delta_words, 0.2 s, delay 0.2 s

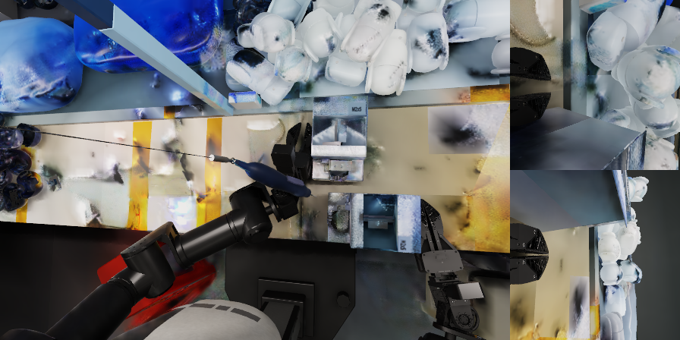R 206 822 -32, -16 22 96, 99 7 14, 0. L -86 837 184, 14 51 85, 99 -9 -11, 16. Camera 849, -27 96 7, 96 27 0

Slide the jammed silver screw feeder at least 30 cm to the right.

R right 0 L right 26 up 8 near 7 cw 2 open 2
